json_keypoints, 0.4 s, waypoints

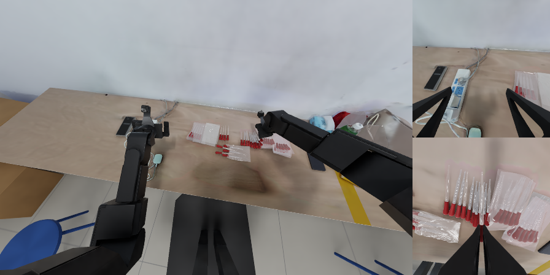R 552 -277 73, 0 -1 -100, 15 -99 1, 5. L 552 274 197, 84 9 -54, 3 -99 -13, 99. Base. Camera 219 25 643, 50 1 -87, 1 -100 -1
{"right": {"points": [551.8, -275.5, 193.3, 549.6, -264.7, 73.2, 553.4, -289.1, 73.4]}, "left": {"points": [451.7, 262.8, 261.8, 554.0, 215.2, 189.6, 550.5, 333.1, 204.9]}, "base": [0.0, 0.0, 0.000]}

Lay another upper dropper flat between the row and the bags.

{"right": {"points": [564.2, -169.9, 172.5, 569.6, -160.2, 52.5, 567.3, -181.8, 52.6]}, "left": {"points": [451.8, 262.7, 261.7, 554.1, 215.2, 189.6, 550.5, 333.1, 204.9]}, "base": [0.0, 0.0, -0.002]}
